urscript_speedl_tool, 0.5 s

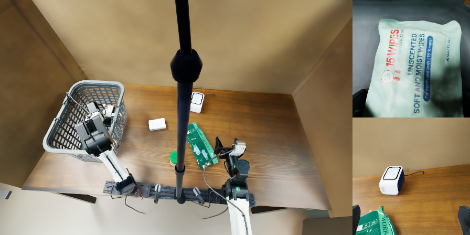R 273 788 373, -5 5 100, 98 19 4, 102. L -395 935 569, 10 86 50, 99 -6 -9, 81. Camera 979, 1 84 54, 100 -1 0

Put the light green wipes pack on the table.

speedl(in_tool([0.000, 0.000, 0.000, 0.00, 0.00, 0.00]), a=5) # right
rq_move(0) # right
speedl(in_tool([0.001, -0.001, -0.001, 0.00, 0.00, 0.01]), a=5) # left
rq_move(76) # left
